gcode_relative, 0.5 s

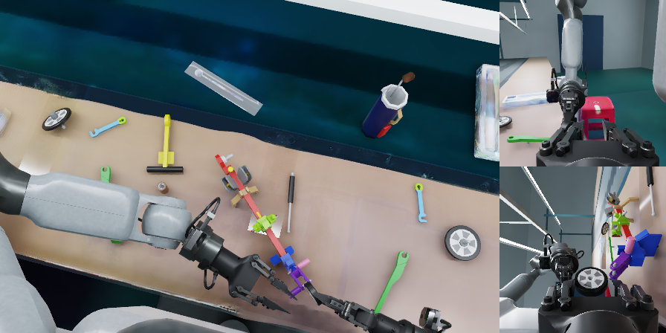R 174 -162 138, 20 98 1, 4 1 -100, 51. L 144 -104 181, -30 -94 -18, -95 30 1, 29. Camera 136 -28 1060, 28 7 -96, 24 -97 0

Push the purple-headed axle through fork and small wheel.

T1 G91 G1 X-0.4 Y0.1 Z0.0 A0.0 B0.0 C0.0 S40.4
T2 G91 G1 X4.2 Y12.6 Z-24.0 A10.2 B36.5 C11.5 S27.9
